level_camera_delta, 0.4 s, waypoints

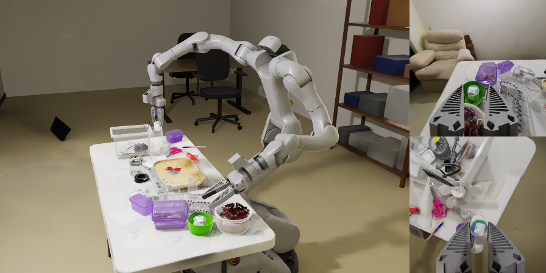R -290 728 2237, 0 100 1, -73 -1 68, 50. L 16 743 1307, -82 50 -28, -32 1 95, 69. Camera 856, 0 34 94, 100 0 0

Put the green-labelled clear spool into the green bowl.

R583492369500484500494 L477450623500519504501
